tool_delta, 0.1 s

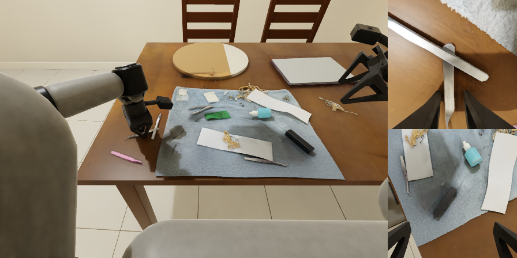R 367 265 390, -48 85 22, 43 1 90, 89. L -167 457 424, 1 100 0, 46 -1 -89, 26. Base. Camera 469, 0 72 69, 100 0 0

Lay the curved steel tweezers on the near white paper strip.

R500500500 L500498500500500500474 B500500500
